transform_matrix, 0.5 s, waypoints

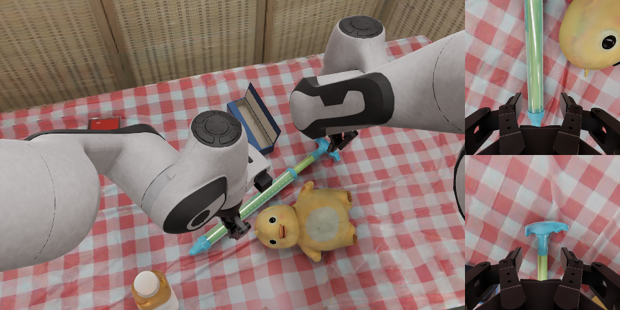R 572 -278 78, 0 0 -100, -89 -47 0, 51. L 424 -19 78, -2 -1 -100, -89 -45 2, 50. Camera 117 31 867, 50 -11 -86, -22 -98 0
right matrix: 0.465 -0.885 0.000 0.572 -0.885 -0.465 -0.002 -0.278 0.001 0.001 -1.000 0.078; gripper: 0.051
left matrix: 0.454 -0.891 -0.018 0.424 -0.891 -0.454 -0.007 -0.019 -0.002 0.019 -1.000 0.078; gripper: 0.050

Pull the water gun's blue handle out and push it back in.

right matrix: 0.465 -0.885 0.000 0.572 -0.885 -0.465 -0.001 -0.279 0.001 0.001 -1.000 0.078
left matrix: 0.464 -0.886 -0.003 0.433 -0.886 -0.464 0.004 -0.017 -0.006 0.001 -1.000 0.078
